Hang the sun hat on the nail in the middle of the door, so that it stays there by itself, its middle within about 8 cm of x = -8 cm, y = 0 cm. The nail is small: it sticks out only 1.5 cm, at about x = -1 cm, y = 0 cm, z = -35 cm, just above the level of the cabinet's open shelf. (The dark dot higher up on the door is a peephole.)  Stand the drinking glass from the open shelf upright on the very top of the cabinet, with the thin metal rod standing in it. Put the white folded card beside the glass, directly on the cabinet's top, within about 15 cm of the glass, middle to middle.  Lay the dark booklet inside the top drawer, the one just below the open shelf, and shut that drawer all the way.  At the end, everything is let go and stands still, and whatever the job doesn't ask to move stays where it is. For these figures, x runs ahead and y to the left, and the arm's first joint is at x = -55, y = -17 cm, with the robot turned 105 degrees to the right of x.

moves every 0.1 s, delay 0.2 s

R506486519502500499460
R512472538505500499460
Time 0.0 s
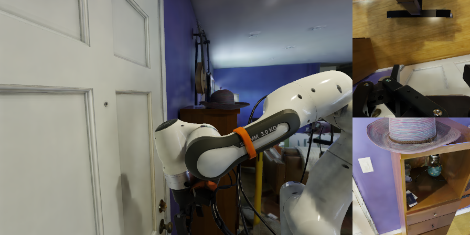C507 R515609377523597508455518413087e616517362

R517459555507500498460
R521449563508500498470
R523446565508500498479
R524446565508500498489
R525447564508500497500
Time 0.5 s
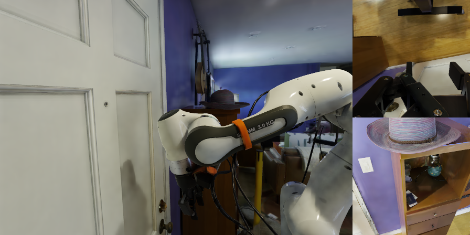C507 R519600392525596514454524415050e618517362

R526449564508499497500
R525449563508499496500
R524448562509499496500
R523447562509499496500
R523446562509499496500
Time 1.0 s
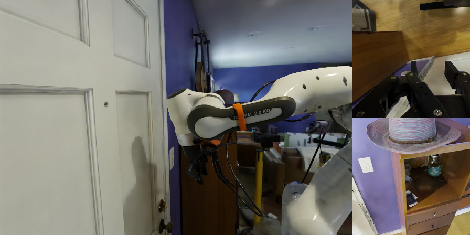C507 R526583416526593524453534419043e621519360

R523446562509500496500
R523446562509500496500
R522447562508500496500
R521448562508500495500
R520449563508500495500
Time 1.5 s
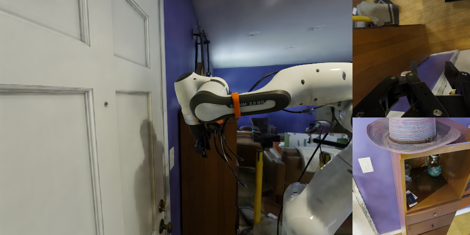C507 R535564441528588537453546425043e619518360

R519449564508500495500
R519449565508500495500
R518449566508500495500
R516449567509499496500
R515450569509499496500
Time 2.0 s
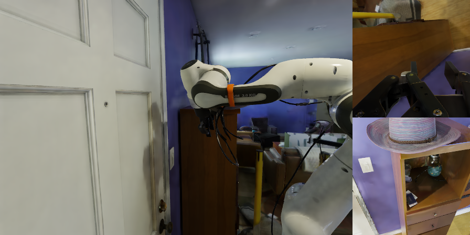C507 R543548461532583546454556431043e616517362

R515450570509499497500
R515450570509499497500
R516451571509499496500
R517451572510499496500
R515457565509499496500
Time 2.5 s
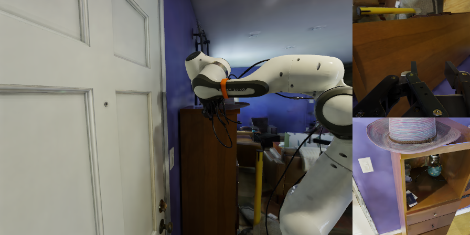C507 R551532485534576555455564438043e609515368

R513462559507499496500
R511466551506499497500
R507472540505499497500
R507477536505499497500
R506480532504499497500
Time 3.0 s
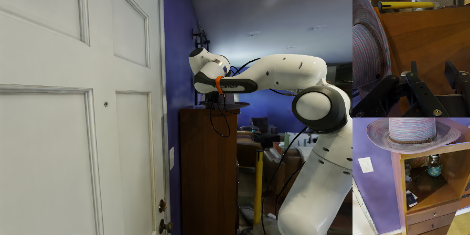C507 R557519506536570562456571445043e603513376

R507483530504498497500
R507484527503498497500
R507486524503498497500
R506486521503499497500
R505487519503499497500
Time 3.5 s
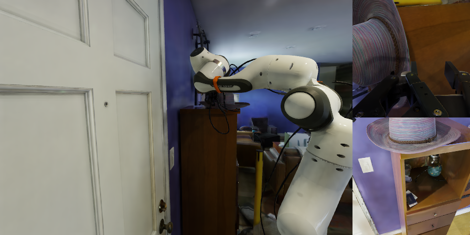C507 R559516513537568564457573447043e600513379

R504488518502499497500
R504488518502498498500
R504488518502498498500
R504489515502498498500
R503491512502498498500
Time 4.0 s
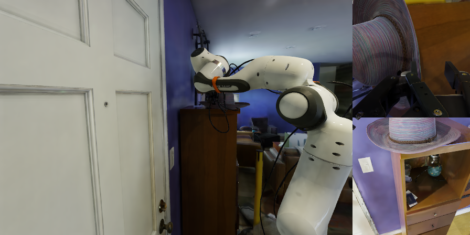C507 R561514518537566565457574448043e598513381

R501492509502498498500
R501492508
R501492507
R502492507
R502493506
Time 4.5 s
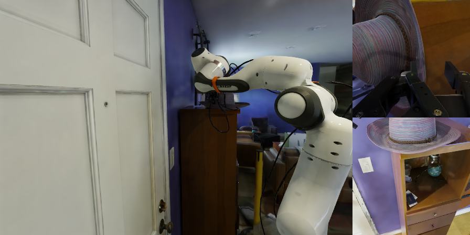C507 R561513519537566565457575449043e598513382

R501495505
R500498503
hold
hold
hold
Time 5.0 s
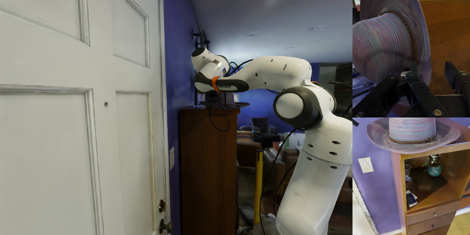C507 R561512521537565567459576449043e597513383

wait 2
R504506506500501500500
R507511512
R509516516499502500500
R509518517
R507517514
R503513508
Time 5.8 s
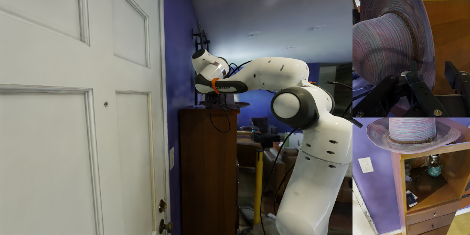C507 R563513524539564566459576450043e596514384

R502511505500501501500
R502510503
R502510504
R503511504
R503512505
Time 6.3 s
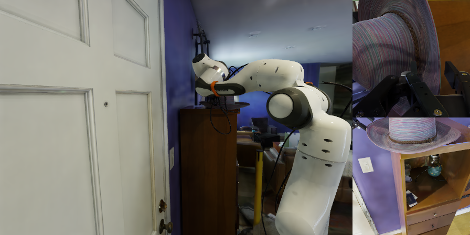C507 R565517529540564566459576450043e595514386

R503512504
R502511502
R500509499
R499507498
R499507497
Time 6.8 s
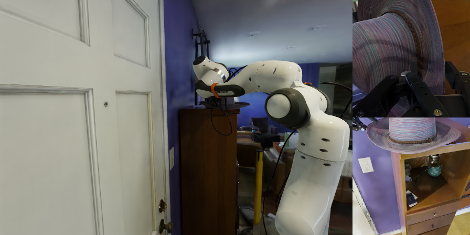C507 R566518531540564566459577450043e595514387

R499506497500501502460
R499506497500501502460
R499506497500501502460
R499505497500501502470
R499503497500501502479
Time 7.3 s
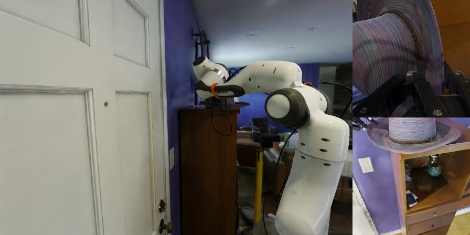C507 R566519531540564565459577450025e595514387

R500500497500500501489
R500500496500500501493
R500500496500500501493
R500500497500500501493
R499500498
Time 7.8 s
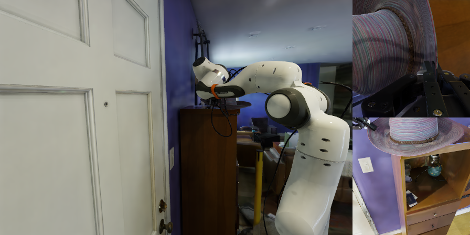C507 R566520531540564565458576451007e595514387

hold
hold
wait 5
R497484483502501504493
R495467466504503508493
R495461454505503511493
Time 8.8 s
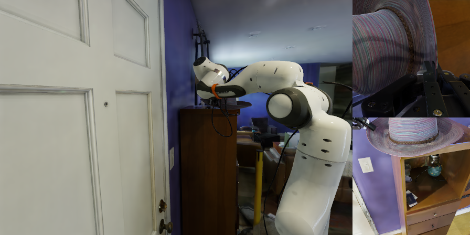C507 R566520530540564565457576451007e596514386

R497461448505504512493
R499467448505504512493
R502479460503504508493
R501486461503504508493
R499489461502504509493
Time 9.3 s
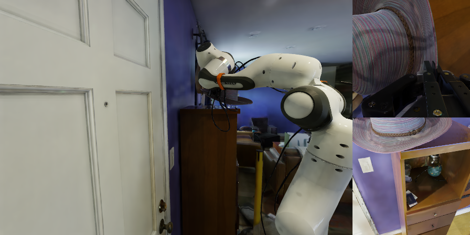C507 R562507516532565569445572458007e601513378

R497488457503503510493
R499490463502503508493
R499490460502502509493
R498492458501502510493
R496492454501502511493
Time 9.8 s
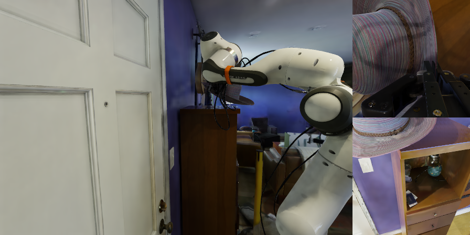C507 R560502502525565572435566463007e607514370

R498494462500502509493
R497495460500502509493
R496497459499502510493
R493498456499502512493
R496498463499501509493
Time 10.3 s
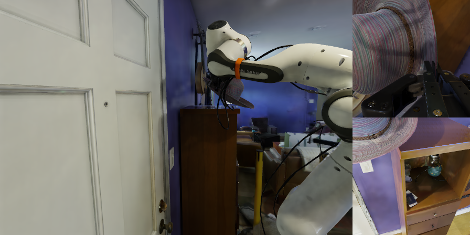C507 R556498488516566573425556465007e613516362

R495500462498501509493
R493503461497500510493
R490505457496500511493
R493504465497500509493
R493507465496500509493
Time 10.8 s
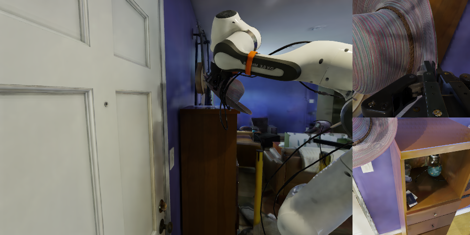C507 R551498473505569572417544464007e619519356

R491510464495500510493
R487513461494499510493
R491511468495499508493
R490514468494499508493
R489517468492499508493
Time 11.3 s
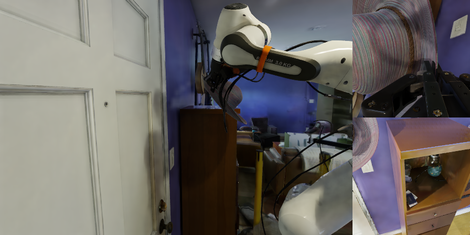C507 R544500459493572569413529461007e624522351

R485520465491499509493
R489516472493500507493
R489518472493500507493
R487521471492500507493
R484524469490499508493
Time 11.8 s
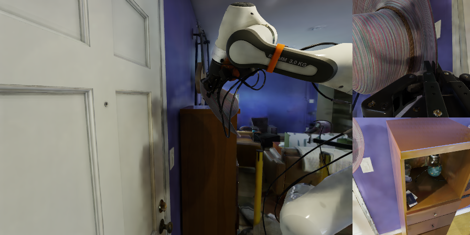C507 R537506446483576563411514458007e629525349

R487520475492499506493
R486521477492499507493
R484523476492500507493
R481525474491500509493
R484520480494500507493
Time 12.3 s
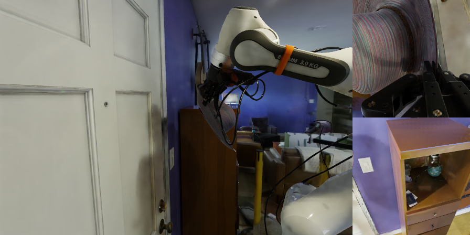C507 R531515435475581553410501456007e632527347

R484521480494500507493
R483523478493500508493
R480527475491501509493
R484521480493501507493
R484522480493501507493
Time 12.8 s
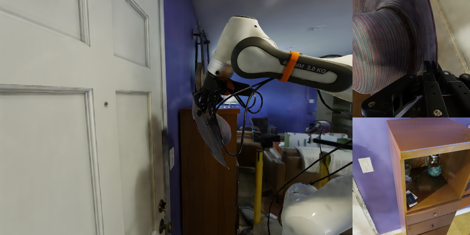C507 R524525425467584544410487458007e636530346

R482524479492501507493
R480527476491502508493
R484522481493502506493
R484523480493502506493
R483524478493503507493
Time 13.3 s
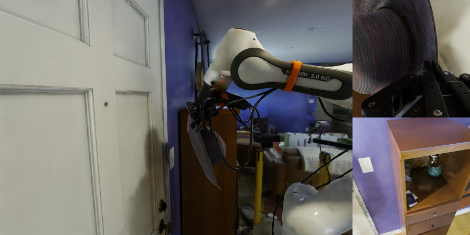C507 R516536416461585535411475462007e639532345

R480527475491503508493
R484522480493502506493
R484522479493503506493
R483523478492504507493
R480526474491505508493
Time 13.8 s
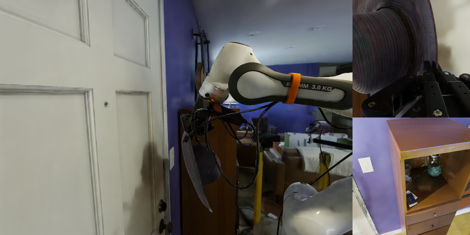C507 R510547408456586528412465470007e640534344

R484521479493503506493
R484522478493504506493
R483523476493505507493
R480526473492506507493
R485521477493504506493
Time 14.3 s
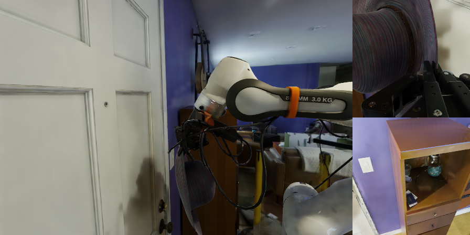C507 R502558399451585521413454481007e642535343

R484521477493505506493
R483521475492506506493
R480524472491506507493
R483519476493505506493
R482520475493505506493
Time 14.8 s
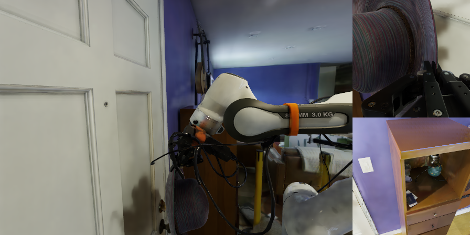C507 R495569390447583517415447494007e642536342

R480521473492506506493
R477524470491507506493
R480520474493506505493
R478521473493506505493
R475521471492507505493
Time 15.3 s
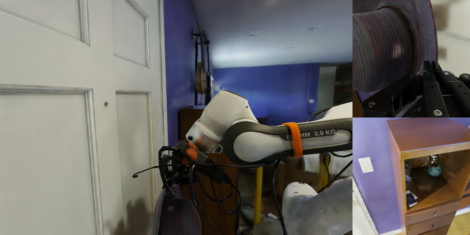C507 R490578382443581515419441506007e641536341

R472523469491507505493
R475519472492506504493
R475516476493505503493
R476512480493504503493
R476509483494504503493
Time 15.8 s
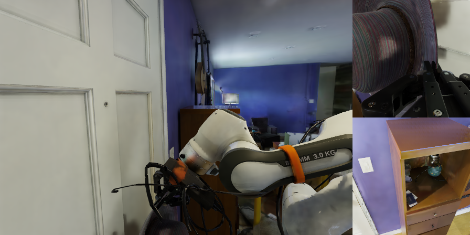C507 R483587374439578515424438519007e638534340

R477507486495503502493
R479505488496503502493
R481502488497502502493
R482499488497501502493
R482498488497501501493
